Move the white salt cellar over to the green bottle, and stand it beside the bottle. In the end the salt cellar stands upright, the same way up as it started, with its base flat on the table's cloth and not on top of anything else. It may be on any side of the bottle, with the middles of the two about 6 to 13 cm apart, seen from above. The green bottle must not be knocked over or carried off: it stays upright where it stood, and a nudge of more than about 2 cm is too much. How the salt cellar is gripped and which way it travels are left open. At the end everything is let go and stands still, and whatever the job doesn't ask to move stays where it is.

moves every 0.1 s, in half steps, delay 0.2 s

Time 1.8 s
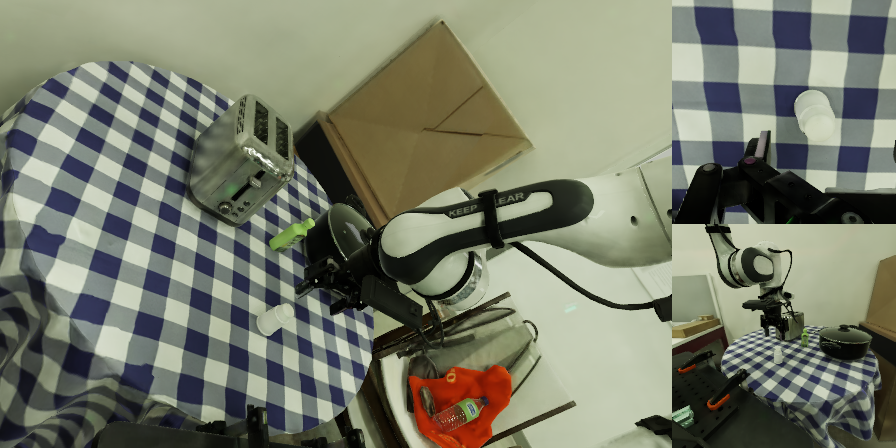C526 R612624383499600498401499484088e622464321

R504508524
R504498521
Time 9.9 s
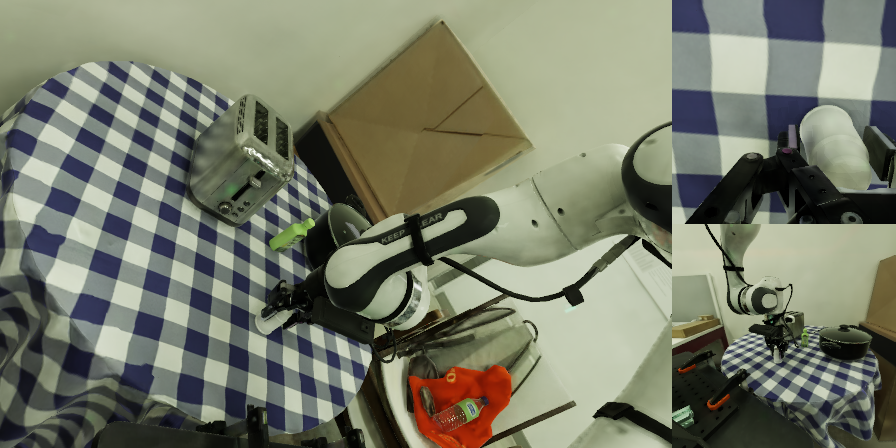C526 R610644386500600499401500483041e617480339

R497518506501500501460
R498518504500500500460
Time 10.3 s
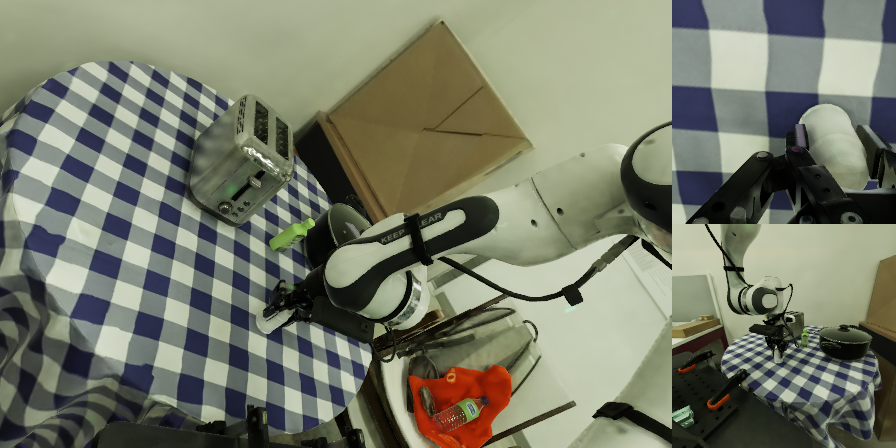C526 R610644387500600500401500483041e617480339

R499518501
R499518501
R499498501
R499478501
R499452501
R499428499
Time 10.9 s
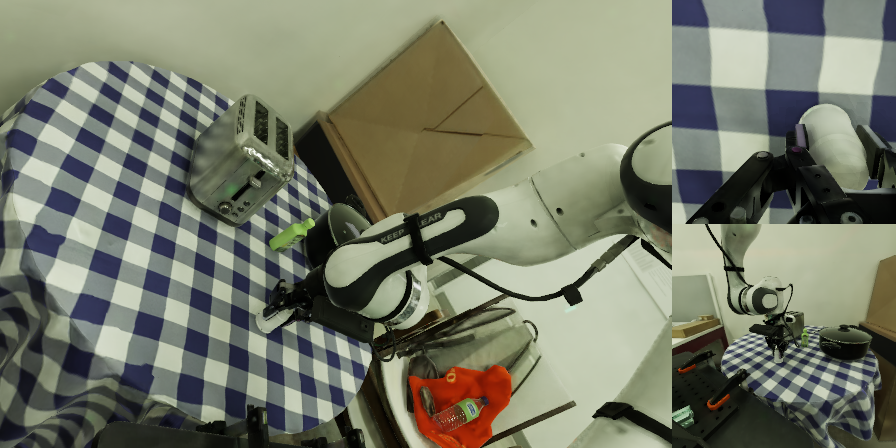C526 R610644387500600500401500483041e617480339

R499432493
R500444486
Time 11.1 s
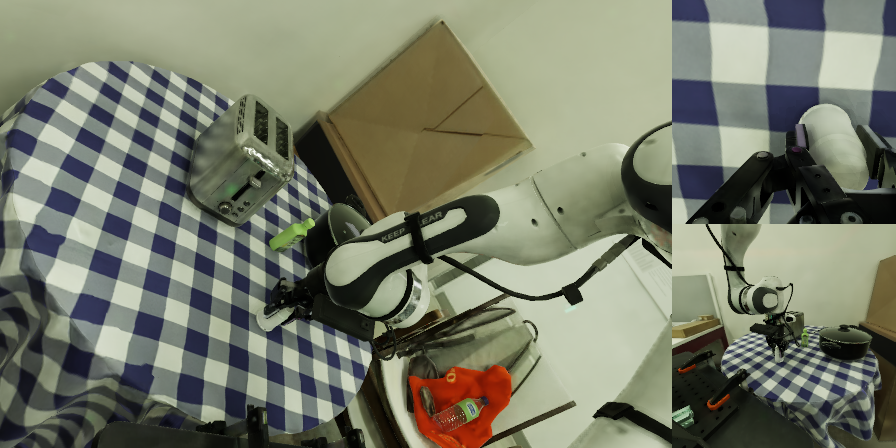C526 R610642389500600501401500483041e618479337

R501462477
R499474473
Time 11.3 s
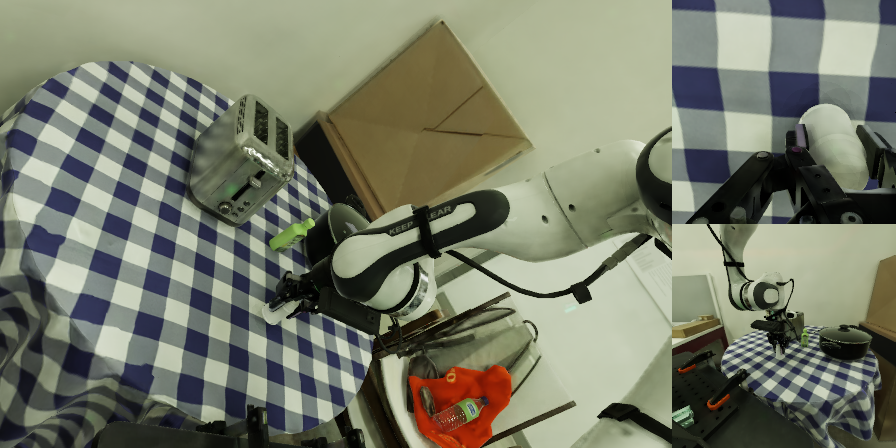C526 R610638390500600502401501483041e618477336

R499480473
R499480476
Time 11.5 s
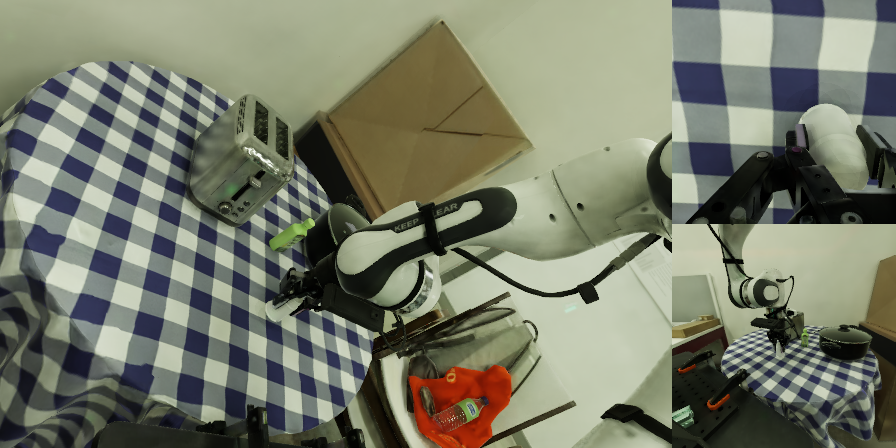C526 R610637390500600502401501484041e618476335

R499480482
R497484489
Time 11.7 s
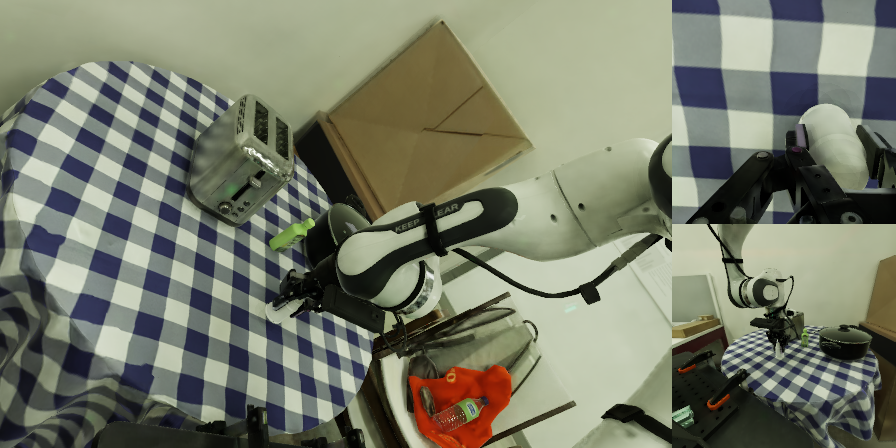C526 R610637389501600500401501483041e618475334

R499490493
R500496497
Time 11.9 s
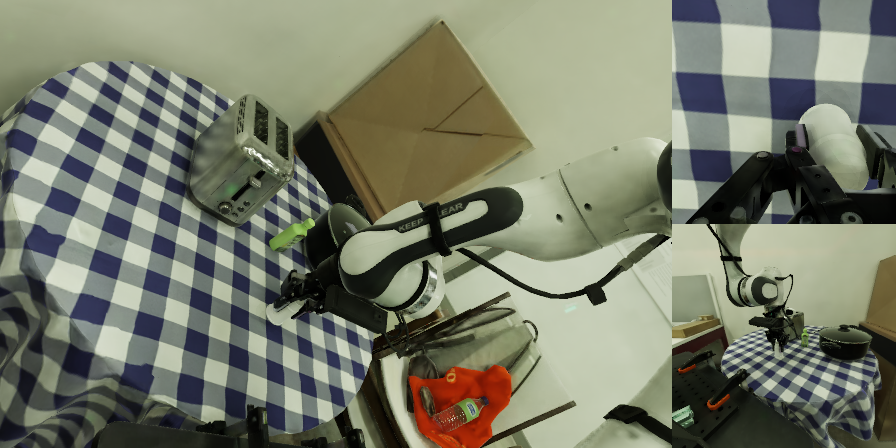C526 R610635387501600500401501483041e618474333

hold
R503504503
